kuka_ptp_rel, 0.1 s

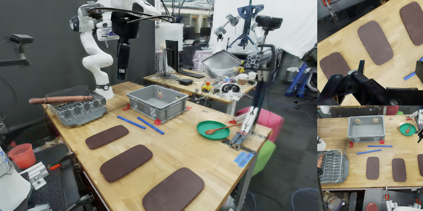R joints -3 -17 -10 -129 8 99 7, 400 -54 431, -17 23 -96, 40 90 14, 80. Camera 219 -526 546, 51 75 -43, 81 -58 -5

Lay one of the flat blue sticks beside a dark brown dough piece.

PTP_REL {A1 0.43, A2 0.41, A3 0.96, A4 -0.84, A5 0.53, A6 1.79, A7 2.06}
GRIP(80.8)
